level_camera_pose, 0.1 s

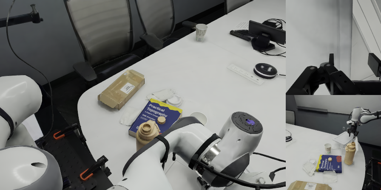R 232 727 307, 0 100 0, -92 0 -38, 60. Camera 888, 0 70 71, 100 0 0
R558682327500600500408500462060

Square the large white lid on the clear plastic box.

R559683327500600500408500461060
